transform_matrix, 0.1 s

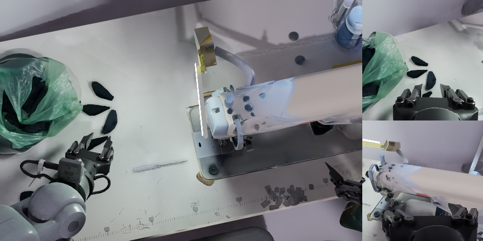R 301 -333 236, 79 21 -58, 27 -96 2, 89. L 481 124 78, 66 -28 -70, -41 -91 -1, 39. Camera 92 32 1321, 30 -7 -95, -22 -98 0
right matrix: 0.553 0.268 0.789 0.301 0.174 -0.963 0.205 -0.333 0.814 0.024 -0.580 0.236; gripper: 0.089
left matrix: 0.634 -0.407 0.658 0.481 -0.292 -0.913 -0.284 0.124 0.716 -0.012 -0.698 0.078; gripper: 0.039

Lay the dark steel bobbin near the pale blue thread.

left matrix: 0.633 -0.411 0.657 0.476 -0.289 -0.912 -0.291 0.119 0.718 -0.006 -0.696 0.087; gripper: 0.040
